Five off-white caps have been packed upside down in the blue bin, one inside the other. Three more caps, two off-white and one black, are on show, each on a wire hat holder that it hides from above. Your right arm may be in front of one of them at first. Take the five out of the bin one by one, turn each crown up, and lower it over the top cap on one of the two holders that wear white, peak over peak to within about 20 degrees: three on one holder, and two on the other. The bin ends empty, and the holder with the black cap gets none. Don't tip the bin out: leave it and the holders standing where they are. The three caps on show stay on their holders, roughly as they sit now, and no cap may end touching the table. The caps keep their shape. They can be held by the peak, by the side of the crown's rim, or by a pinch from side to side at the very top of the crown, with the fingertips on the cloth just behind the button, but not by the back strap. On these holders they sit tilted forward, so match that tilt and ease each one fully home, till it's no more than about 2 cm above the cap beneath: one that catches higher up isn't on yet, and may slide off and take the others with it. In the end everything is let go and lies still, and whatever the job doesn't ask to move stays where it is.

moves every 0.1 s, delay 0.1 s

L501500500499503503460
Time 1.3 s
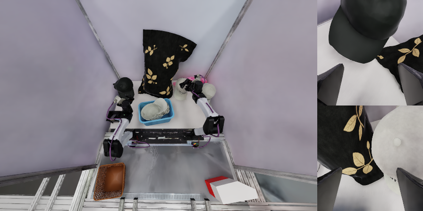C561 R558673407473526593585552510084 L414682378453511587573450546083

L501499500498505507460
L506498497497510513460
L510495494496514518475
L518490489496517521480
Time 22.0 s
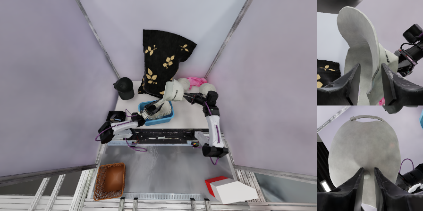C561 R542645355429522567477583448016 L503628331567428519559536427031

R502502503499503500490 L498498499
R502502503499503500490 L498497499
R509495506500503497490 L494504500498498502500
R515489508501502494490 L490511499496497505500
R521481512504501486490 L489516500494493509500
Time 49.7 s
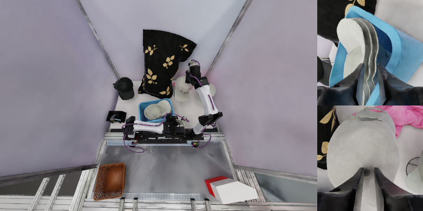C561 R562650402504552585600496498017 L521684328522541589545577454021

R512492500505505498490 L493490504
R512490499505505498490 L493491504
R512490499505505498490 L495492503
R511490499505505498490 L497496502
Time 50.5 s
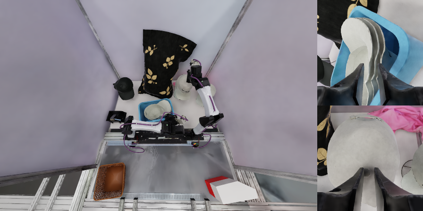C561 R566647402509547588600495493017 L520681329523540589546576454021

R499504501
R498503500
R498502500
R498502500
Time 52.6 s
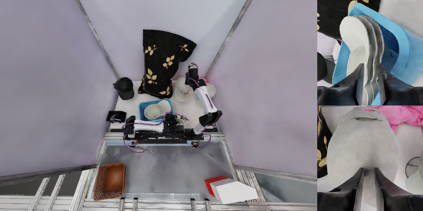C561 R566659407511552585599496490017 L519684331518540590543579456021

R502517523504502502490 L498503502
R502515519503502502490 L498503502
R501513518502502502490 L498502502
R500512516 L498502502
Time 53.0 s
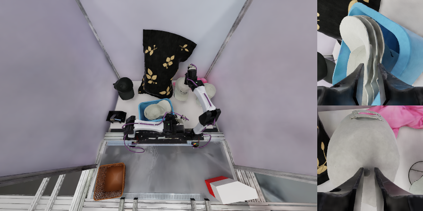C561 R567664411512550586599497489017 L519685331518540590543579456021

R500513515 L499502501
R501513514
R501513513
R500512512
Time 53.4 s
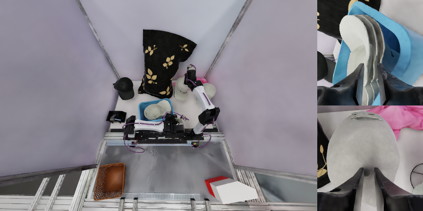C561 R567667414512549586599497488017 L519685332517540590543579456021

R500511510
R500511508
R500511507
R500510506
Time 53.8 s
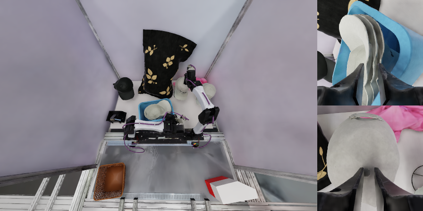C561 R567668415512548587599497488017 L519685332517540590543579457021

R500509505
R500508505
R500508505
R500508504
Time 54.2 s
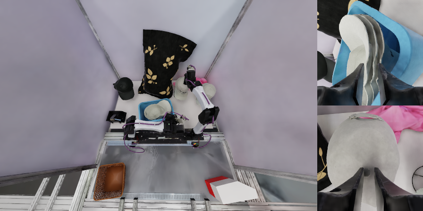C561 R567669416512548587599498488017 L519685332517540590543579457021

R500507504
R499506503
R499504501
R499503500
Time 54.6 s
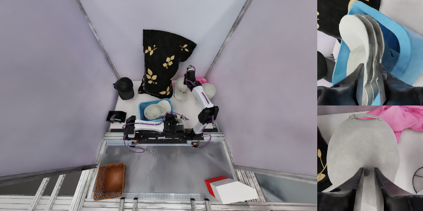C561 R567670417512548587599498487017 L519685332517540590543579457021

R499502500
R499502500
R499502500
R499502500
R499502500
R499502500
R499502500
R500502500
R500502500
R500502500
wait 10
R500501499500500499534 L498501505500499501500
R500501499500500499534 L496502509500497501500
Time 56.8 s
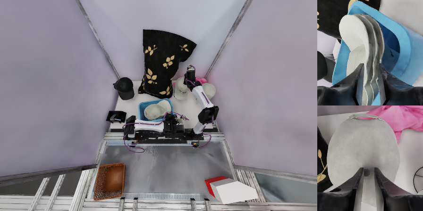C561 R567670417512548587599498487018 L519685332517540590543579457021

R501501499500500499531 L494503513500496501500
L493503515500496502500
R501501499 L495503512500497501500
R500501499 L497504509500497502500
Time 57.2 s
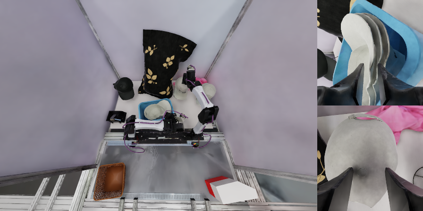C561 R567670417513548587599498486050 L517685335514540591544579458021

L498505508
L499504507
R501501499 L500505507500498502500
L501505506
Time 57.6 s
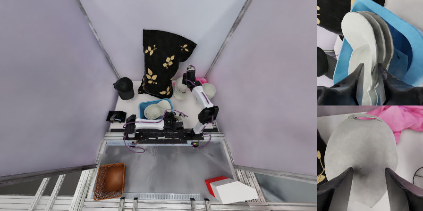C561 R567670417513548587599498486050 L516686337511540591545580459021

L502506505500499502495
L502504504500499502495
L502501503500499501492
R500501498 L502499502500500500495
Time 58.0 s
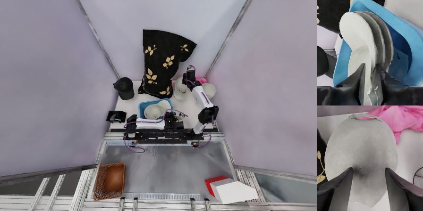C561 R567670417513548587599498486050 L516688337510541591543580459016

R500501498 L501497502500500499485
R500501498 L501496502500500499488
R501501498 L501497502500500499495
R501501498 L501497502
